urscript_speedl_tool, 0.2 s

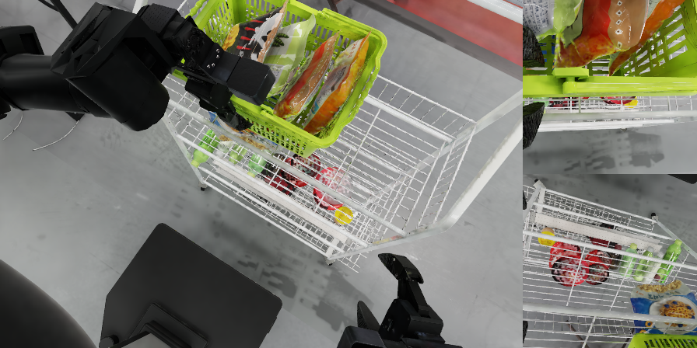R 194 651 -3, -14 81 57, 27 -52 81, 97. L -15 597 296, 42 91 2, -51 25 -82, 33. Camera 749, 0 96 28, 100 0 0

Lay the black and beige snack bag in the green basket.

speedl(in_tool([0.000, 0.000, 0.000, 0.00, 0.00, 0.00]), a=5) # right
rq_move(0) # right
speedl(in_tool([0.002, 0.000, -0.068, 0.04, 0.02, 0.05]), a=5) # left
rq_move(167) # left
